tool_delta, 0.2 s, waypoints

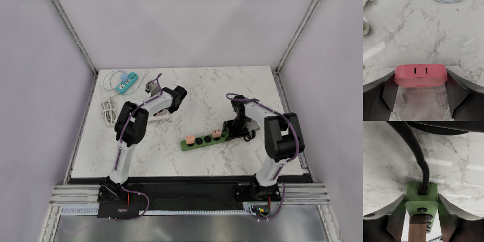R 204 926 451, -8 100 -3, 22 -1 -98, 45. L -182 877 617, -75 43 50, 56 0 83, 65. Camera 949, -3 86 50, 100 3 0

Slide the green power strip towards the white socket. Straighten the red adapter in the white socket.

R500500500500500500493 L500500501500500501490
